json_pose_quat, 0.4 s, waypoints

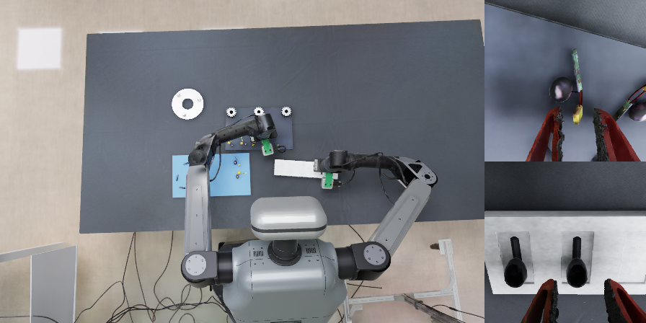R 322 -230 47, 0 1 -100, 11 99 1, 28. L 466 16 24, 0 0 -100, -21 98 0, 19. Camera 170 116 1482, 13 -1 -99, -4 -100 0
{"right": {"position": [0.322, -0.230, 0.047], "rotation": [0.001, 0.053, 0.999, 0.004], "gripper": 0.028}, "left": {"position": [0.466, 0.016, 0.024], "rotation": [0.001, -0.105, 0.994, 0.000], "gripper": 0.019}}

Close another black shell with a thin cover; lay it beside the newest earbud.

{"left": {"position": [0.467, 0.016, 0.036], "rotation": [0.000, -0.106, 0.994, 0.000], "gripper": 0.021}}
